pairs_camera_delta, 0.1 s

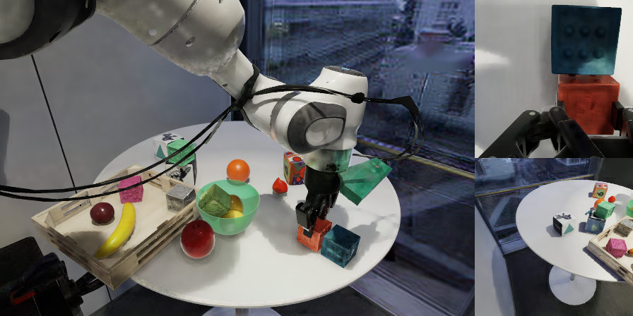R 172 155 652, 0 88 48, -71 34 -62, 45. Camera 494, 0 -88 -48

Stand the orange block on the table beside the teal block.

position x=+2 y=-3 z=+6 rotation rx=-0.1 ry=+0.1 rz=-0.3 grip=-40
